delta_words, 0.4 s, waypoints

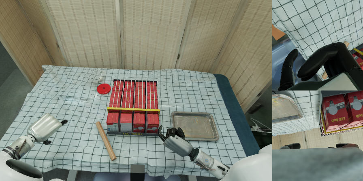R 174 666 356, -4 41 91, -98 -18 4, 78, tips -15 80 133, -25 147 140, -30 84 91, -39 83 66, -55 82 58. L -341 659 329, 7 98 21, 50 -22 84, 88, tips 2 72 139, 14 150 148, 20 81 84, 34 84 73, 49 86 63. Camera 827, 1 75 66, 100 -2 0

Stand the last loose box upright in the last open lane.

R right 5 up 2 near 4 tipaway 0 open 6t500500500i500500500r500500500 L right 0 open 2t500500500i500499500
